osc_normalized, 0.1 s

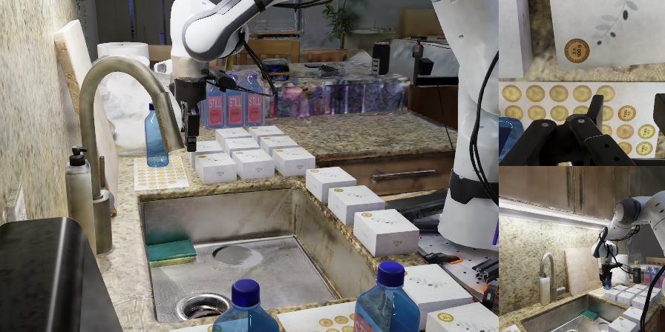R 492 -436 88, 3 1 -100, 20 98 2, 38. Camera 875 772 459, -39 -87 -32, -91 41 0

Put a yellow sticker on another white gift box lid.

[0.138, 0.039, -0.042, 0.000, 0.000, 0.000, 0.06]
